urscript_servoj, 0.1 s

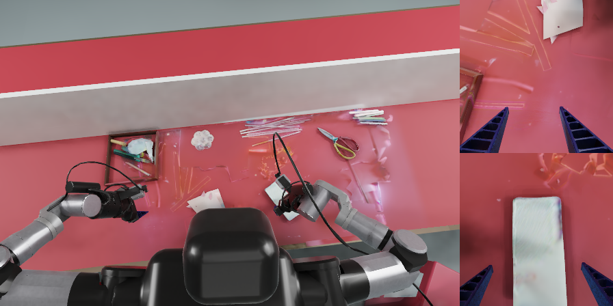R joints -18 -69 40 -121 -50 59 -73, 301 -252 62, 28 21 -94, 57 -82 -1, 103. L joints -14 97 -41 -114 112 34 153, 287 300 137, 19 -47 -86, -93 -36 0, 62. Camera 45 -28 1230, 37 -1 -93, -4 -100 -1
servoj([-0.3201, -1.2037, 0.7011, -2.1075, -0.8649, 1.0283, -1.2737]) # right
rq_move(1) # right
servoj([-0.2408, 1.6968, -0.7148, -1.9859, 1.9590, 0.5860, 2.6725]) # left
rq_move(102) # left

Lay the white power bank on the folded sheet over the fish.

servoj([-0.3106, -1.2139, 0.6992, -2.1124, -0.8606, 1.0252, -1.2722]) # right
rq_move(0) # right
rq_move(100) # left
